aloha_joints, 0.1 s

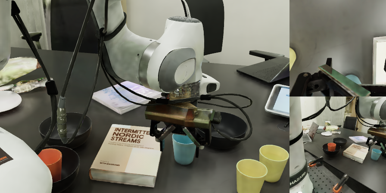R joints -13 11 -1 -141 1 155 -21, 480 -121 125, 5 0 -100, -11 99 -1, 87. Camera -198 -314 621, 83 35 -43, 39 -92 0
[-0.234, 0.190, -0.018, -2.456, 0.011, 2.708, -0.369, 1.00]

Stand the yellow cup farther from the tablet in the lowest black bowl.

[-0.321, 0.273, -0.032, -2.324, 0.070, 2.662, -0.522, 1.00]
